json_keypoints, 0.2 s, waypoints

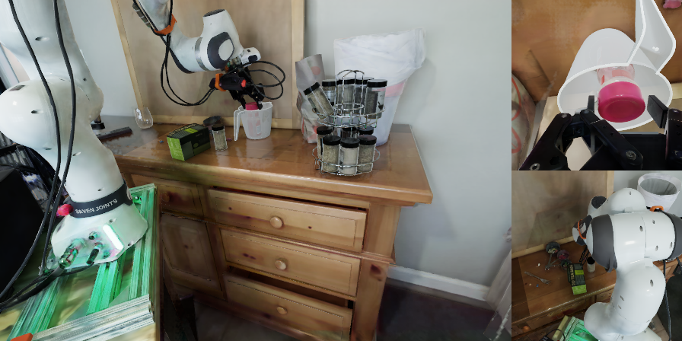R 503 331 119, 34 26 -90, -61 79 0, 68. Camera 206 -599 347, 26 85 -46, 94 -34 -9
{"arm": {"points": [462.3, 299.7, 227.8, 529.5, 295.9, 119.2, 476.1, 365.7, 119.2]}}

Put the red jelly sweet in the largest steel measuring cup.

{"arm": {"points": [460.6, 298.6, 231.2, 528.1, 294.7, 122.8, 474.9, 364.4, 122.6]}}
